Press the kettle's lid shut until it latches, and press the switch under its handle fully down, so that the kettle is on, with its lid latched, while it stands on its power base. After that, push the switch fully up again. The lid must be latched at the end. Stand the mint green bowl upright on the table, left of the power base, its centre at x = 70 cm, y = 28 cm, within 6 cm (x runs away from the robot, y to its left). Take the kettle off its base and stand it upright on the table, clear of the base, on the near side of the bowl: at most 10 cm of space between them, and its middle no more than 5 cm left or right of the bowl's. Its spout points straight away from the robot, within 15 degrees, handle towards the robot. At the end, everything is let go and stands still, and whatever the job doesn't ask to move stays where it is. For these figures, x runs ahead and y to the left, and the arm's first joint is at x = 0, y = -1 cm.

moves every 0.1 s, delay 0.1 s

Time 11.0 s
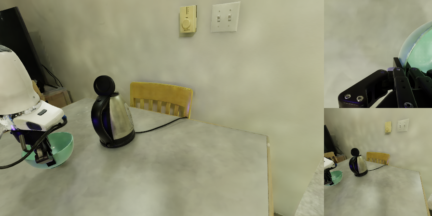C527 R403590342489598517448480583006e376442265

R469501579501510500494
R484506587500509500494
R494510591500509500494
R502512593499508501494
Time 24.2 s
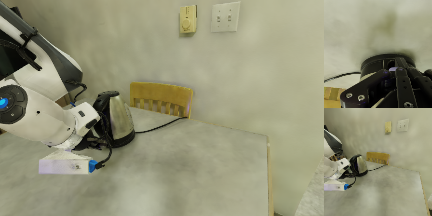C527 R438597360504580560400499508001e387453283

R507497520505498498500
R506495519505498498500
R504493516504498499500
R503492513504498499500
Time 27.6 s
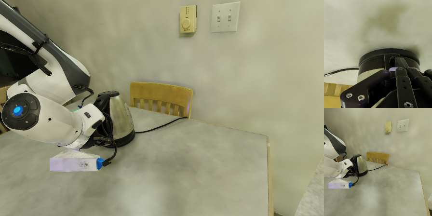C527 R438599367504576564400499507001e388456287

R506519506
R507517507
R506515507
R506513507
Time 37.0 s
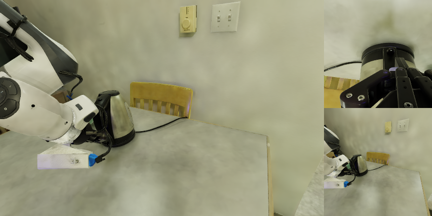C527 R439589360504577564400500507001e384450279

R502502501
R501502501
R501502502
R501501502
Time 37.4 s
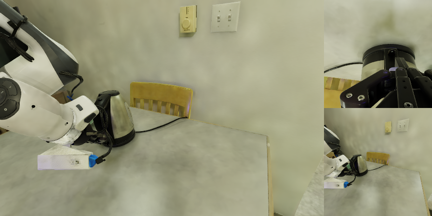C527 R439590360504577564400500507001e384450279

R501501502
R501500502
R501500503
R501499503
R501500502
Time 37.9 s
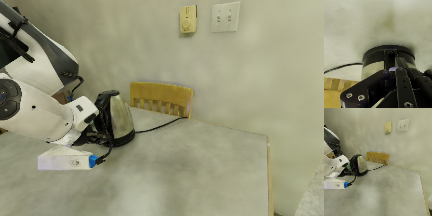C527 R439590360504577564400500507001e384450279

hold
hold
hold
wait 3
R499489494496500500540
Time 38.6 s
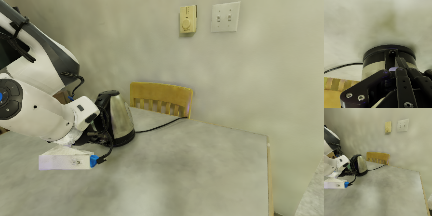C527 R439590360504577564400500507001e384450279

R499479486492500500540
R499466479487500501540
R497458481488500500540
R492452479489500500540
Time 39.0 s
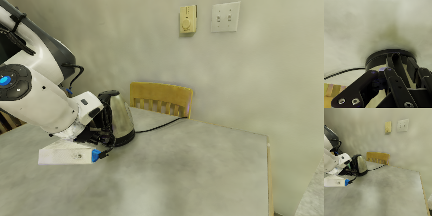C527 R442588357502583555400499506034e383449277

R488453476490500500531
R487453478490500500518
R488454479490500500506
R489463482492501500500
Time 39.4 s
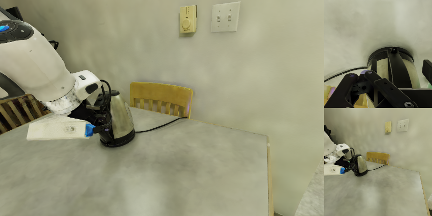C527 R442576354502590543400500506071e380444267

R487458486492500502500
R489460484491499502500
R492444495485499502500
R495429506481499502500
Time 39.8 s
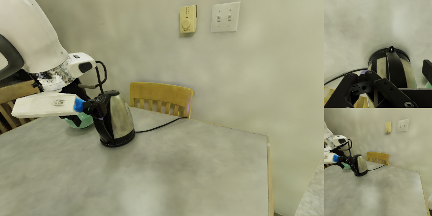C527 R440566351502595532400501506071e378440257

R500436534480500502500
R504451559481500501500
R506483574484499501500
R509512583485499500500
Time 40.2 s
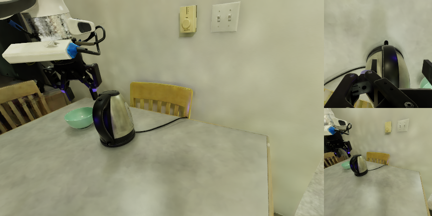C527 R439544361500599512400499506071e378442259

R510527576487498500500
R510529565490498500500
R507518543493499500500
R504505524497499500500
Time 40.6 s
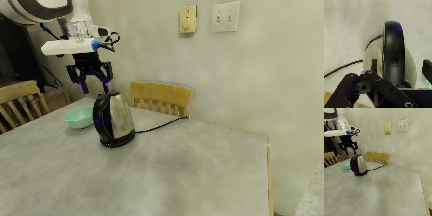C527 R440552379500600502400500506071e382449277

R501495511
R498490503
R496490500
R496492499
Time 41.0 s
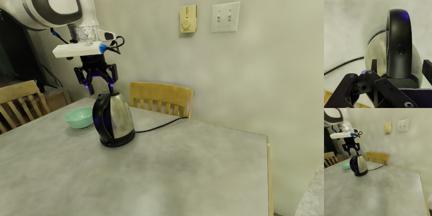C527 R442554383501600500400501506071e383453284

R496493499
R496495499
R497497499
R498499499
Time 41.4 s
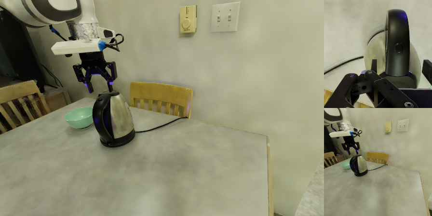C527 R441552383500600500400500505071e383452283

hold
R500502498
R500502498
R500502499
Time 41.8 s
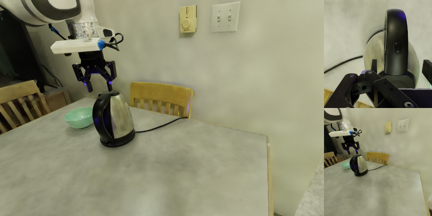C527 R441552383500600500400500505071e383452283

R499502499
hold
hold
hold
hold
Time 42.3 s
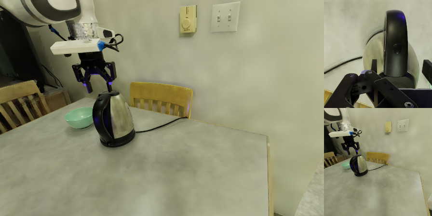C527 R441552383500600499400500505071e384452283

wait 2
R501508501
R501517502
R501525503
R502530505
R502528507
R503525508
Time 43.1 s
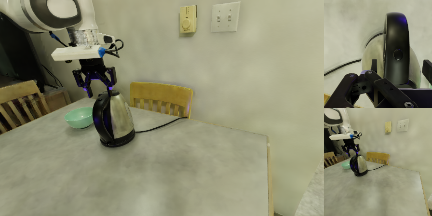C527 R441557382500600499400500505071e384453283

R502522508
R502519508
R502514508
R501510508
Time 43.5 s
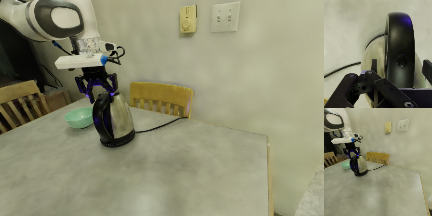C527 R441563382501600499400501504071e384454285

R501507508501500501460
R501506508501500501460
R501506508501501501460
R501506508501501501460
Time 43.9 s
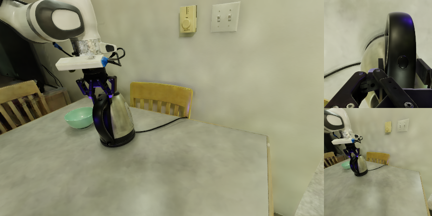C527 R441563382501600499400501504047e384454286

R501506508501501501460
R501505508501501501460
R501505508501501501460
R501505508
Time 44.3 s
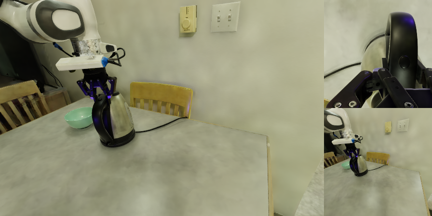C527 R441563382500600499400500504042e384454286

R501505507
R501505505
R501505504
R501505504
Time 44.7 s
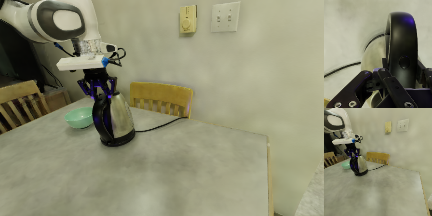C527 R441563383500600499400500505042e384455286

R501505504
R501498503
R501490503
R501483502
R500475501
R500468500
R500461499
R500462498
R500466496
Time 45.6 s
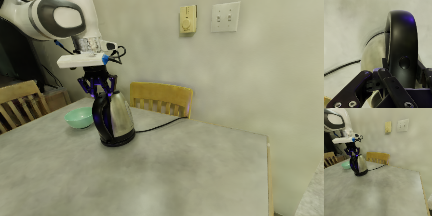C527 R441561384500600499400500504042e384455286

R499471495
R499473494
R498474494
R498476495
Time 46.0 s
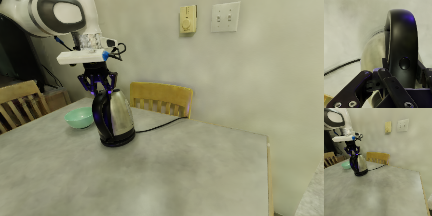C527 R442559384500600499400500504042e384454286

R498481496
R498490497
R498499498
R499505499
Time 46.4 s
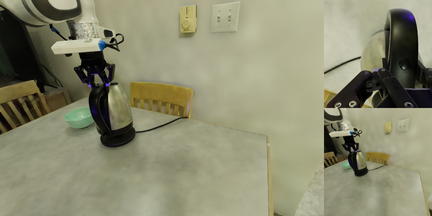C527 R441552383500600500400500505042e383452283

R499508499
R500507500
R501504501
R502502503
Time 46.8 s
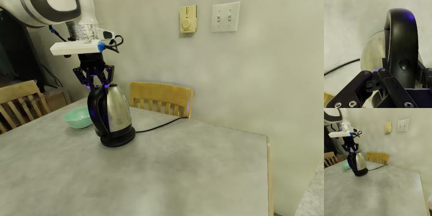C527 R440553382499600499400499505042e383452283

R503501504
R503500504
R502501503
R502501502
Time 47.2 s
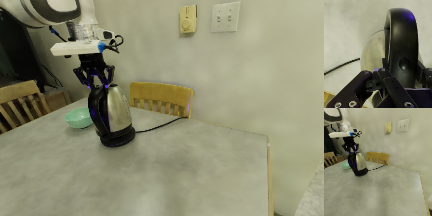C527 R441553382500600499400500505042e383452283

R501501501
hold
hold
hold
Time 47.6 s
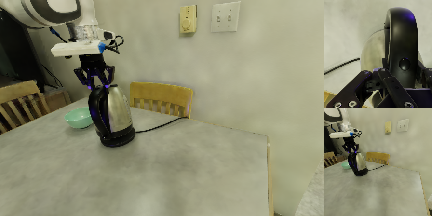C527 R441553383500600500400500505042e383452283

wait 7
R487499496501502500490
R474500491501504500490
R453500482501508500490
R434499472501511500490
R422496463502512499490
R417494456502513498490
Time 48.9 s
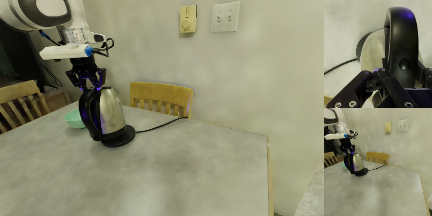C527 R427555382499600501401498513042e379449278

R418494454502513497490
R420495453502512497490
R421497458502512497490
R422498463502512496490
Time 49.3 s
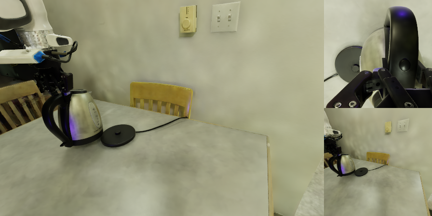C527 R405555374498600503403497525042e373443267

R423500472502513495490
R423501480503513495490
R425503489503513495490
R427504496503512495490
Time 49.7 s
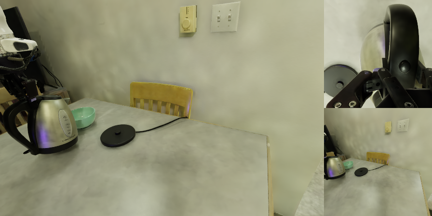C527 R377556368499600504408497539042e368440258

R440508500502510495490
R451511502502508495490
R471519503502505495490
R486526503501503495490
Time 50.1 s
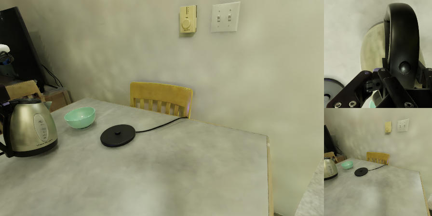C527 R357558369499600506412497547042e365440259

R498527502501502495490
R503525500501501495490
R504519498501500495490
R504516496500500496490
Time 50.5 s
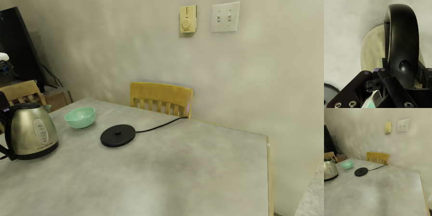C527 R356564371500600507413497549042e364441263

R504513494500500496490
R504511493499500496490
R504510493499500496490
R504510492499500496490
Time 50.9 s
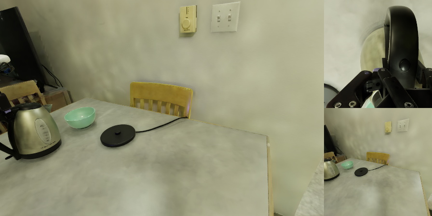C527 R356565372500600507413497549042e364441264

R504510492499500496490
R504510492499500496490
R504509493499500497490
R503507494
R503504497
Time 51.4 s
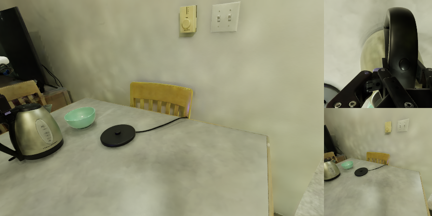C527 R356567370503600507413499548042e364441264

R503502499
R503501499
R502501499
R502501499
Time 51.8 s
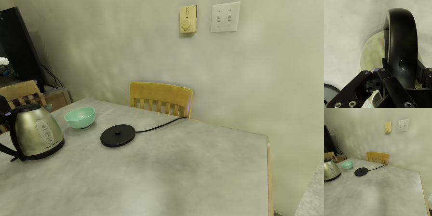C527 R357567370503600507413499549042e364441264

hold
hold
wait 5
R500501499500500499529
R500501499500500499529
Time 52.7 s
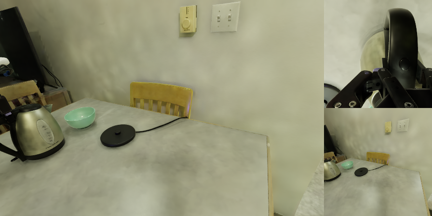C527 R357567370503600507413500548042e364441264

R500501499500500500529
R498500500500500501522
R497498502500500501509
R496498502
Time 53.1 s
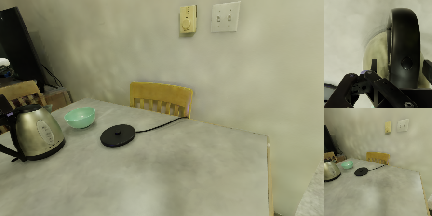C527 R358568369505600506413501549071e364441264

R496498502
R496498502
R496498502
R496498502
R496498502
R497499501
R497488499
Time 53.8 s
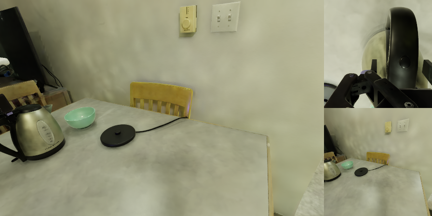C527 R357567370504600507413501549071e364441264

R497478497
R496463494
R496450490
R496448488
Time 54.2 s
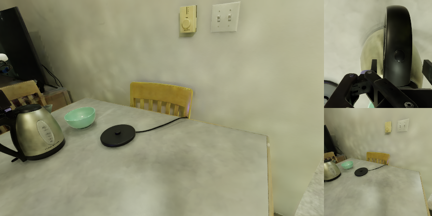C527 R357561371504600507413501549071e364441261

R496451487
R498467488
R499482490
R500494492
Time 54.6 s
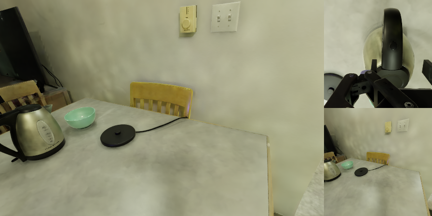C527 R356549369505600508413500549071e365439255

R500499493
R500500494
R500500495
R500499496
